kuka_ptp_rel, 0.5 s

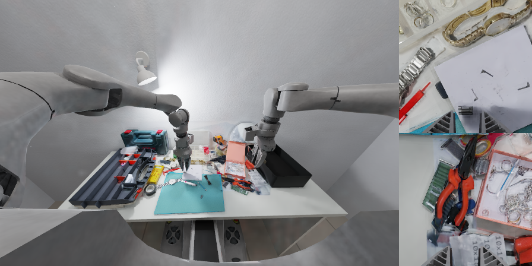R joints 18 -68 -106 -124 11 -57 78, 189 -269 155, 0 0 -100, 100 -4 0, 26. L joints -16 26 120 -76 -147 61 37, 249 114 52, 0 0 -100, -45 -90 1, 25. Base. Camera -238 24 585, 86 0 -50, 0 -100 0

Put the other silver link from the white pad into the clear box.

R: GRIP(26.4)
L: PTP_REL {A1 1.91, A2 0.01, A3 0.00, A4 0.40, A5 2.20, A6 -1.00, A7 -1.24}
L: GRIP(25.7)
